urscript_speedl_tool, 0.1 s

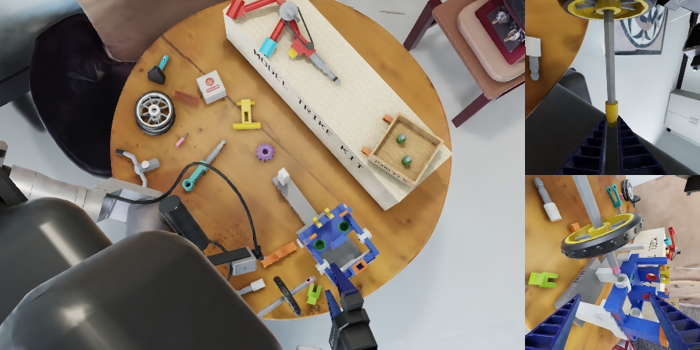R 119 1198 4, -34 46 82, 1 -87 50, 90. L -58 1190 -81, 43 72 -55, 40 -69 -60, 15. Camera 1312, 0 99 16, 100 0 0

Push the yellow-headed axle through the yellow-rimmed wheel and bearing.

speedl(in_tool([0.000, 0.000, 0.000, 0.00, 0.00, 0.00]), a=5) # right
rq_move(29) # right
speedl(in_tool([0.002, 0.004, 0.014, 0.02, 0.04, -0.14]), a=5) # left
rq_move(255) # left
